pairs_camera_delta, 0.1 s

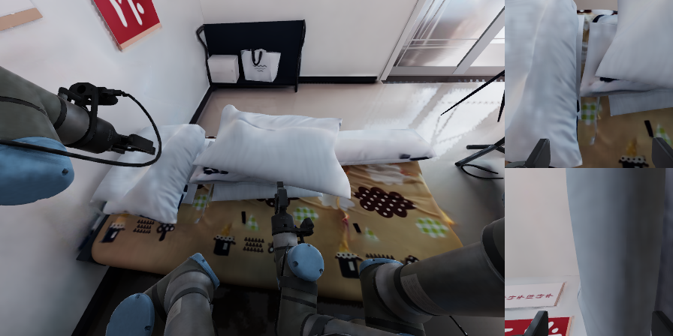R 99 77 660, -1 -80 61, 1 61 80, 87. L -322 -48 493, 9 17 98, 99 4 -10, 88. Camera 907, -5 -63 -78

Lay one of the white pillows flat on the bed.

R: position x=-2 y=+4 z=+6 rotation rx=+0.0 ry=+0.8 rz=+0.1 grip=+1
